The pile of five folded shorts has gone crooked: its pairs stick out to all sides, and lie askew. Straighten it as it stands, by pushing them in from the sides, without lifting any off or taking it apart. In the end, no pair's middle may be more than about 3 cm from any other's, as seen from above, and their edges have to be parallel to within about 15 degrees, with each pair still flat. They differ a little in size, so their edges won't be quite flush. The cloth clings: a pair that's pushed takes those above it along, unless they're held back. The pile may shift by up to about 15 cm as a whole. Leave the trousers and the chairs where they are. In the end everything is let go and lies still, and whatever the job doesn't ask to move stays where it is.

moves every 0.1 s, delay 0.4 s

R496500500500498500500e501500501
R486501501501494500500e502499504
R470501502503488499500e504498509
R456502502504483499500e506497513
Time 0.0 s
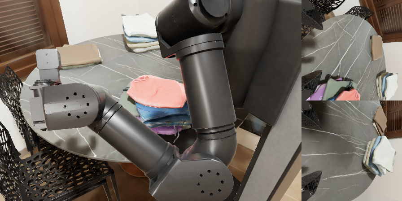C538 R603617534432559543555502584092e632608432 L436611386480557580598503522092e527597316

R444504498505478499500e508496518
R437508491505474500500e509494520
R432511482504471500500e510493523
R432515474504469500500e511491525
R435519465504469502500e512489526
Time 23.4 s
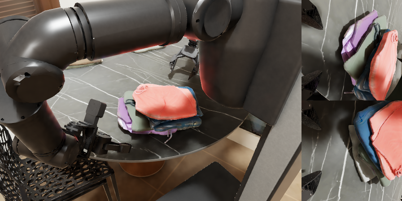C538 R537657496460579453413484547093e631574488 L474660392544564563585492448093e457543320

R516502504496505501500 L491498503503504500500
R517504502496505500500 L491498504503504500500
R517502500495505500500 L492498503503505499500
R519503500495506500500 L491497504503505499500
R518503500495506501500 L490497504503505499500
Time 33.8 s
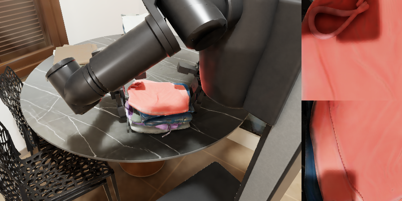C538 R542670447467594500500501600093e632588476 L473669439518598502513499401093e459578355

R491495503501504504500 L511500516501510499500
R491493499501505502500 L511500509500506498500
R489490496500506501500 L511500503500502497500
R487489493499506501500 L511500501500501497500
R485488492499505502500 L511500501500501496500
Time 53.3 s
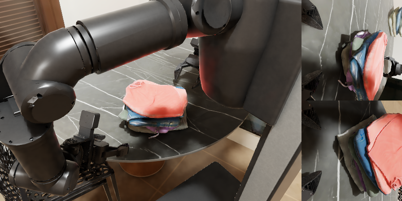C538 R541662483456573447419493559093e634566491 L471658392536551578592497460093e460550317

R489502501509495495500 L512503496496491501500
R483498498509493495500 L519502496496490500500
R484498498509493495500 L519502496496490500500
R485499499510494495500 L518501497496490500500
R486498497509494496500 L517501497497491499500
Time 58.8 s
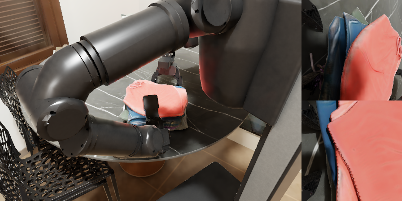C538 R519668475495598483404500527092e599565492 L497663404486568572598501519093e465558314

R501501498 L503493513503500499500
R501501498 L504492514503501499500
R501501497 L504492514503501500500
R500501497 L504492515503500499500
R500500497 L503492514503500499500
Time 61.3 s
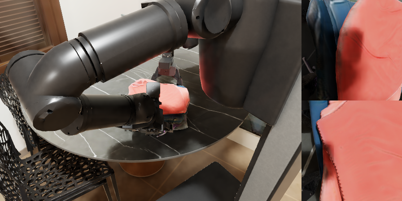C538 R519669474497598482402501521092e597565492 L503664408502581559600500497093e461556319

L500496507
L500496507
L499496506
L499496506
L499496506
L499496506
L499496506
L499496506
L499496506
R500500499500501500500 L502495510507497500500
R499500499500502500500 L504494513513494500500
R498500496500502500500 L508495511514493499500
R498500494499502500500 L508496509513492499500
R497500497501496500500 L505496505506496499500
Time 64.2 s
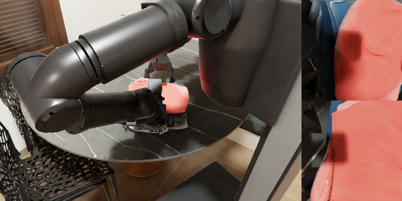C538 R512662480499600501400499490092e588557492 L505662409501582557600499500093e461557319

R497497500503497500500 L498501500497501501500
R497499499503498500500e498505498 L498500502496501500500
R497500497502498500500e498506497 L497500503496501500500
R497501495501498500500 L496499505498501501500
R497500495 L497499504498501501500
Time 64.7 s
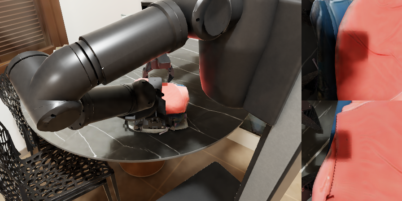C538 R509659481498600507402499483092e586555492 L505662407501587550600500498093e461558320

R496500494501498500500 L498500503497501500500
R496500493502498500500 L498500503
R496500492501497501500 L496499505498500501500
R496500491501497501500 L496500504497501501500
R496500490 L495499507498501501500
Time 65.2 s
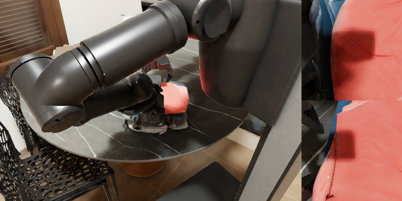C538 R508658481498599510402500480092e585556491 L504663407502590544600499496093e460560322

R496500489e499507497 L494498509499500501500
R496500488e499508497 L492497511499500501500
R497502486499499500500 L491497512499500501500
R497503486 L489496515500500502500
R497503484 L490496514500499502500
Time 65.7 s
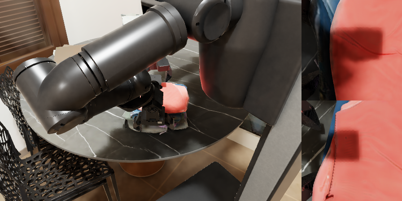C538 R507658482497599514402500480091e584556491 L505663406504593537600499494093e461563324

R498503484498497500500 L491496514
R499503483498497500500 L491495515504499501500
R499503482498497500500 L492495514504499501500
R499503482498497500500 L492495513503499502500
R499503481497496500500 L493496512503499502500
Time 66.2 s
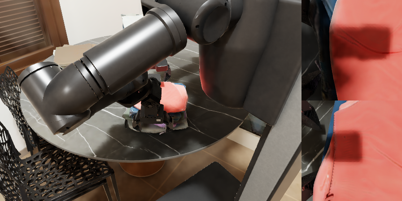C538 R506657483498599516402501482091e584558490 L504664406505595531600498492093e461566327

R499503481497496500500 L493496512503499501500
R499503481497496500500 L493496513503498501500
R499503481497496500500 L493496513503498502500
R499503481497496500500 L493496512503499502500
R499503481497496500500 L494496512503499501500
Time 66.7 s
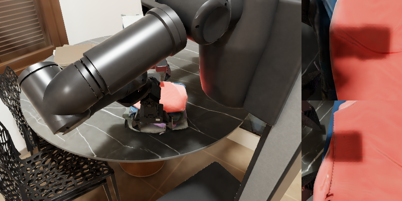C538 R505657483497599517401500483091e584558490 L504664406505595531600498492093e460566327

R499503481497496500500 L494496512504499501500
R499503481497496500500 L494496512504499501500
R499503481497496500500 L494495512503499501500
R499503481497496500500 L494495512503499501500
R499503481497496500500 L494496512503499502500
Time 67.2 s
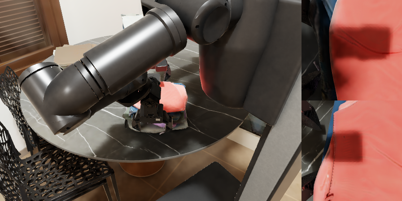C538 R505657483497599517401500483091e584558490 L503664406504595531600498492093e461567327

R499503481497496500500 L494496512503499502500
R499503481497496500500 L494496512503499501500
R499503481497496500500 L495496512503499501500
R499503481497496500500 L494496512503499501500
R499503481497496500500 L494496512503498501500
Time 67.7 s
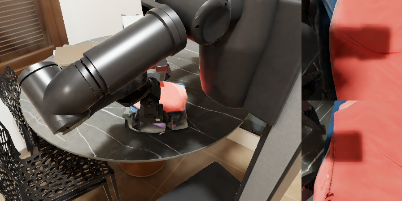C538 R505657484497599517401500483091e584558490 L503664407504595532600498492093e460566327

R499503481497496500500 L494496512503498501500
R499503481497496500500 L494496511503499501500
R499503481497496500500 L494496511503499501500
R499503481497496500500 L494496512503499501500
R500503481497496500500 L494496512503499501500
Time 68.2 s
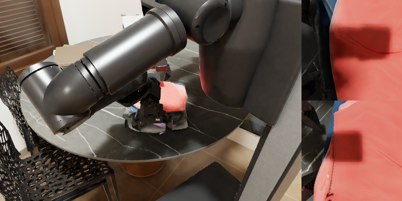C538 R505657484497599517401500483091e584558490 L503664407504595532600498492093e461567327

R500503481497496500500 L494496511503499501500
R499504481497496500500 L494496511503499501500
R499504481497496500500 L494496511503499502500
R500504481497496499500 L494496511503498502500
R500504481497496499500 L494496511503499501500
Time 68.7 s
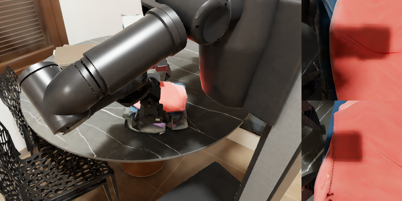C538 R505657483497599517401500483091e584558490 L503664407505595532600498492093e460566327

R500504482498496499500 L496496510
R501505484498497499500 L496497509
R501504483498497500500 L495497509
R501504483498497500500 L495497509
R501504483497497499500 L495497509
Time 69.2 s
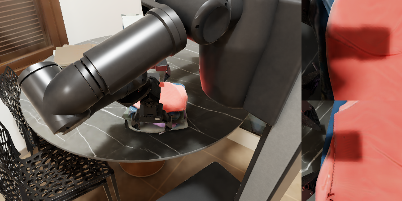C538 R505657483497599516402500482091e584558490 L503663407504595532600499492093e460566327

R501504484497497499500 L495497509
R501505484497497499500 L495497509
R501504484497497499500 L495497509
R501504484498497499500 L495497509
R501504484498497500500 L495497509
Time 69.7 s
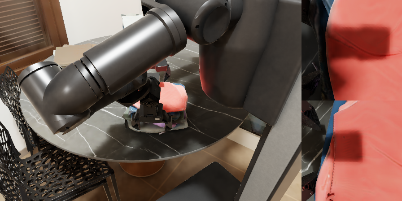C538 R505657483497599517402500482091e584558490 L503663407504595532600498492093e460566327

R501504484498497500500 L495497509
R501504483497497499500 L495497509
R501505483497497499500 L495497509
R501505484497497499500 L495497509
R501504484498496499500 L495497509
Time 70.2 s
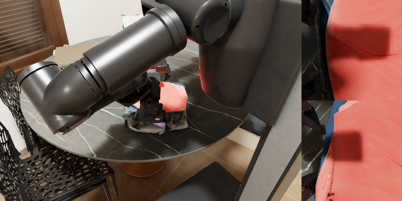C538 R505657483497599517402500482091e584558490 L503663407504595532600498492093e460566327

R501504484498497500500 L495497509
R501504484498497500500 L495497509
R501504483497497499500 L495497509
R501505483497497499500 L495497509
R501504484497497499500 L495497509
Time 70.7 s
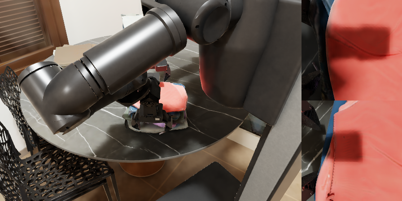C538 R505657483497599517402500482091e584558490 L503663407504595532600498492093e460566327

R501504484497497499500 L495497509
R501504484498497499500 L495497509
R501504484498497499500 L495497509
R501504484498496500500 L495497509
R501505484498496500500 L495497509
R501505483497497499500 L495497509
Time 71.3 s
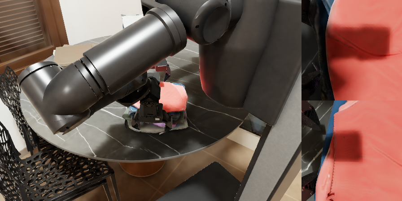C538 R505657483497599516402500482091e584558490 L503663407504595532600498492093e460566327

R501504483497497499500 L495497509
R501504483497497499500 L495497509
R501504484497497499500 L496497509
R501504484497497499500 L496497509
R501504483498497499500 L495497509
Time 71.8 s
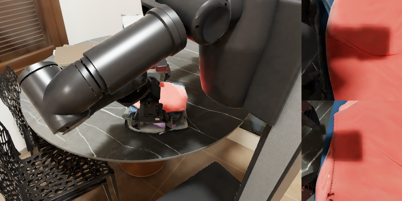C538 R505657483497599517402500482091e584558490 L503663407504595532600498492093e460566327

R501504483498497499500 L495497509
R501504484498497500500 L496497509
R501504484498496500500 L496497509
R501504483497496499500 L495497509
R501504483497497499500 L495497509
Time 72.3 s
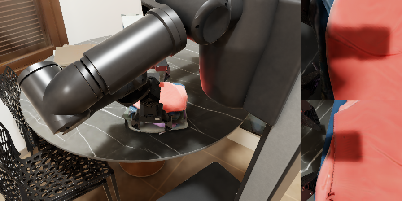C538 R505657483497599516402500482091e584558490 L503663407504595532600498492093e460566327

R501504483497497499500 L496497509
R501504483497497499500 L496497509
R501504483497497499500 L495497509
R501504484498497500500 L495497509
R501504484498497500500 L495497509
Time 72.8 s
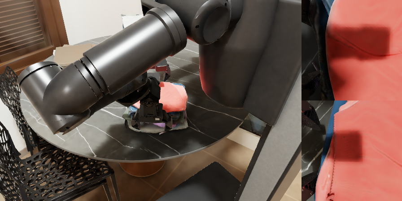C538 R505657483497599516402500482091e584558490 L503663407504595532600498492093e460566327

R501504483497497499500 L496497509
R501505483497497499500 L495497509
R501505484497497499500 L495497509
R501504484498497499500 L496497509
R501504483498497499500 L496497509
R501504483498497500500 L495497509
R501504484497496500500 L495497509
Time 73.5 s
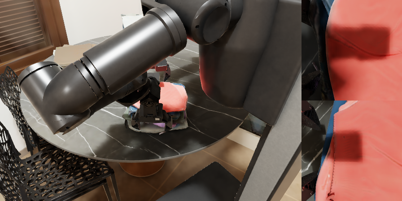C538 R505657483497599516402500482091e584558490 L503663407504595532600498492093e460566327

R501505483497496499500 L496497509
R501504483497497499500 L496497509
R501504483497497499500 L496497509
R501504483497497499500 L496497509
R501504483498497499500 L496497509
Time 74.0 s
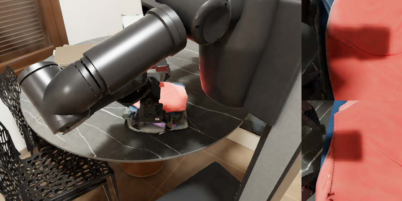C538 R505657483497599517402500482091e584558490 L503663407504595532600498492093e460566327

R501504483498497499500 L496497509
R501504484498497499500 L496497509
R501505484497497500500 L496497509
R501505483497497500500 L496497509
R501504483498497499500 L496497509
R501504484498497499500 L496497508
R501504484497496499500 L496497508
R501504484497496499500 L496497509
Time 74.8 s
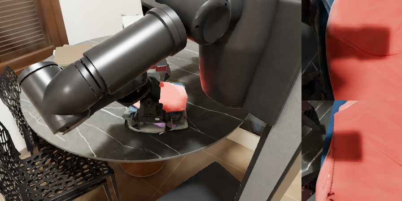C538 R505657483497599516402500482091e584558490 L503663407504595532600498492093e460566327

R501504483498497500500 L496497509
R501504483498497500500 L496497508
R501505483497497499500 L496497508
R501505483497497499500 L496497509
R501504483497497499500 L496497509
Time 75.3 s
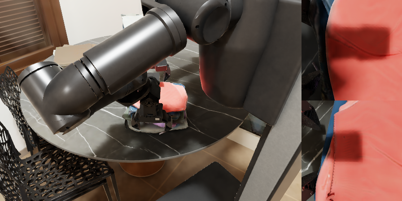C538 R505657483497599517402500482091e583558490 L503663407504595532600498492093e460566327

R501504484497497500500 L496497508
R501505484497497500500 L496497508
R501505483497497499500 L496497509
R501504483498497499500 L496497509
R501504484498497499500 L496497508
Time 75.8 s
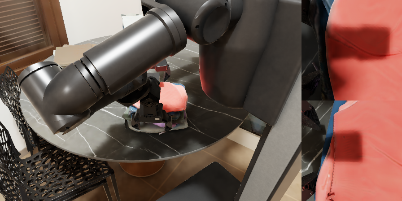C538 R505657483497599517402500482091e583558490 L503663407504595532600498492093e460566327

R501504484498496499500 L496497508
R501504484497496499500 L496497509
R501504483497497499500 L496497509
R501504483498497500500 L496497508
R501504483498497500500 L496497508
R502505483497497499500 L496497508
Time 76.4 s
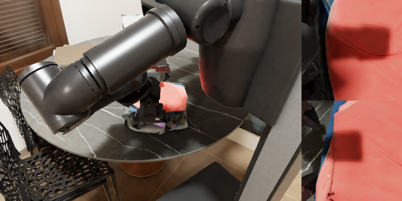C538 R505657483497599517402500482091e584558490 L503663407504595532600498492093e460566327

R502505483497497499500 L496497509
R501505483497497499500 L496497509
R501505483497497499500 L496497508
R502504483497497499500 L496497508
R502504483497497499500 L496497508
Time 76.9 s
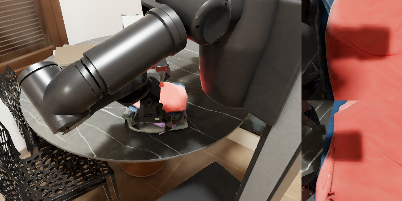C538 R505657483497599517402500482091e584558490 L503663407504595532600498492093e460566327

R501505483497497499500 L496497508
R501505483497497499500 L496497508
R501504484498497500500 L496497508
R501504484498497500500 L496497508
R502505483497496499500 L496497508
R502505483497497499500 L496497509
R502505483497497499500 L496497508
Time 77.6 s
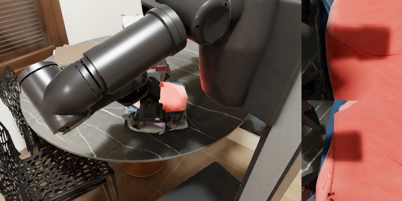C538 R505657483497599516402500482091e583558490 L503663407504595532600498492093e460566327

R502505483497497499500 L496497508
R502505483497497499500 L496497508
R502504489497497499500 L496497504
R502503495497497499500 L496496500
R502503501498497500500 L495497496
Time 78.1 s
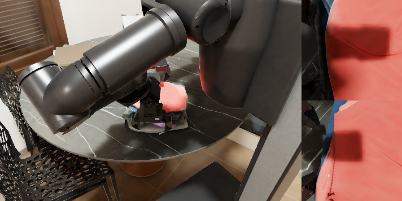C538 R505657483497599517402500482091e584558490 L503663407504595532600498492093e460566327

R502502506 L496499491
R503502510 L498501487
R503501515 L500501485
R502500519 L501502483
R501499516 L501503485
R506499509497504501500e511505503 L500503484499501499500
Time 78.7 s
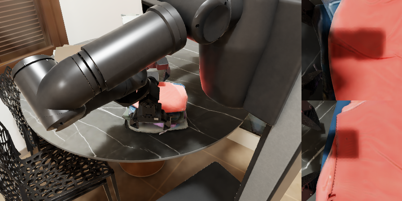C538 R505657483496599514402499478092e584557491 L501661407503593536600500493093e459562325

R510500505493506502500e519507505 L498502482500502499500
R514502504492507502500 L496502478500502499500
R510502503494505502500 L497502481
R511501502493505502500 L494503484500503498500
R513501502491507503500 L491502489503506497500
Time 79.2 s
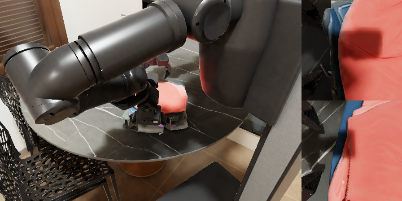C538 R506657488496599510402498481092e587557492 L501661403504593538600499492093e458555323

R514502504491508503500 L486504486503505499500
R515502503491507503500 L486505486503504498500
R515501502491507503500 L487505486503505497500
R515501504491507502500 L485505486502505499500
R514502503491507502500 L486505487502505498500
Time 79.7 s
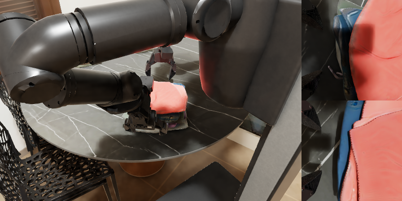C538 R512657489492600496401491492092e597559495 L498659400509589544599497485093e457543321

R515502504491508503500 L486504489503505497500
R515503504491508503500 L484505488503504499500
R515503503491508502500 L485504488503505499500
R516502503491508502500 L486504489503505498500
R515502503492507502500 L485505490503504498500
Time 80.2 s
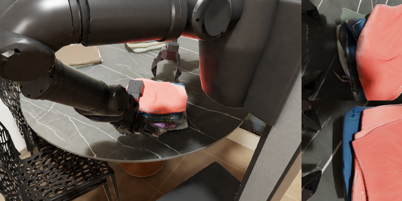C538 R519657489485597479401486506092e607560496 L493659398519584551596493475093e456534321

R515503504491507502500 L485505490503505498500
R516503502490508503500 L485505491504505498500
R516504504492508502500 L485505492503504498500
R516504503492507502500 L486505491503504498500
R515502502490507503500 L485503493504505498500
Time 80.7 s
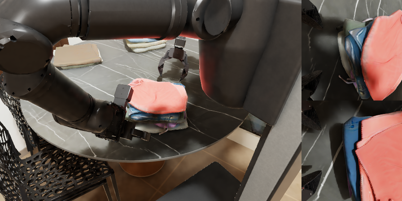C538 R525656489477591465404483520092e617562496 L487658397528577557593493464093e456532321

R517504503491508502500 L485505493503505498500
R517504502492508501500 L485504495504504498500
R516503500491507502500 L484503497505505498500
R516504502491507502500 L484504496504505499500
R517505502491508502500 L483503497504504499500
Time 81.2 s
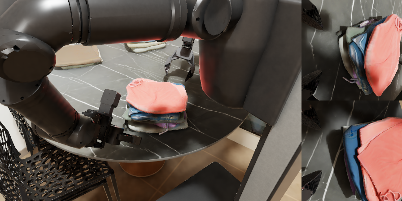C538 R532656488466582453408482535092e625564494 L481658396538570561589492454093e456535321

R517504501490508502500 L484502498505504498500
R517504501491507501500 L484504499505504498500
R516505501492507501500 L485504499504504498500
R515504500492506501500 L485503500504503499500
R515505500493506501500 L486502500503503499500
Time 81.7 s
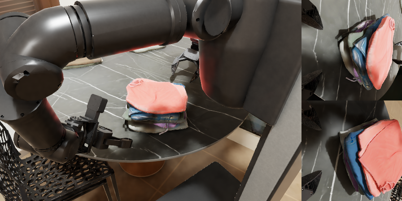C538 R538656488456571445414485549092e631567492 L476657395547561563583493445093e457543320

R512504500494505501500 L488503499502502499500
R512504500494504500500 L488502500503502499500
R511504500495504500500 L490503499503502499500
R510504499496504500500 L490503500502501499500
R510503499496503500500 L491503500501501499500
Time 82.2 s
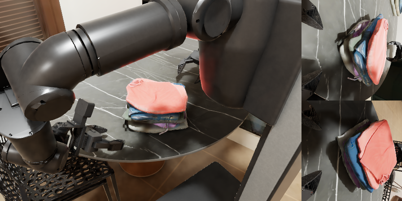C538 R544656487447560440421489560092e635570489 L471657396555554564578495437093e459553320

R509503500496503500500 L491502500501501500500
R508504500496503500500 L492502499502501500500
R507504500497502500500 L494502499501501499500
R506503500497502500500 L494503499500501499500
R505502499497502500500 L493502500
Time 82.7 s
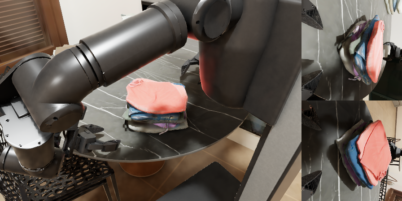C538 R548656487442553438425493565092e637572487 L467657397559549564574497433093e461560322

R506504499498502500500 L493502500501500500500
R507503499498502500500 L495502499501501499500
R507503499497502500500 L495503499501501499500
R507503499497502500500 L494502500
R506504499497502499500 L493502499501500500500
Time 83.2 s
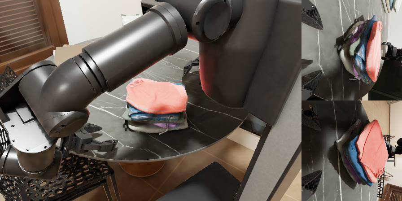C538 R550656487438549438427495568092e637573486 L465656397562546563572498431093e462564323

R506503498497502499500 L494501499501501499500
R506503499497502500500 L494503499
R507503499497502500500 L494502500501500500500
R506503500 L495502499
R504502499 L496502499
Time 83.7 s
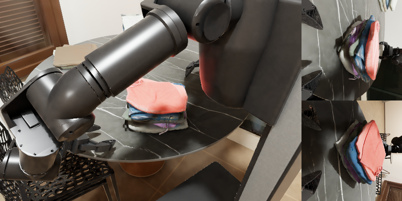C538 R552656486436545438430498571092e638575485 L464656397565543563570499429093e463569325

R503502500 L497502498
R502502500 L498502498
R502502500 L498502498
R502502500 L498502498
R502502500 L499502498
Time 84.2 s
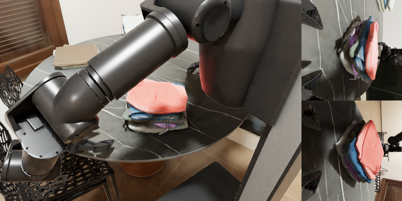C538 R553656486434542438431500573092e639576484 L462656398565542563569500428093e464572327

R502502500
R501502500
hold
hold
hold
hold
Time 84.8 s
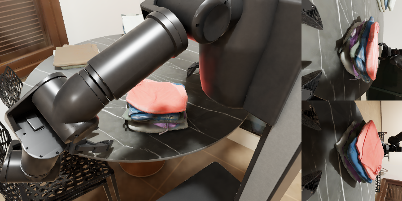C538 R554656486434542438431500573092e639576484 L462656398565542563570500428093e464572327

hold
hold
hold
hold
hold
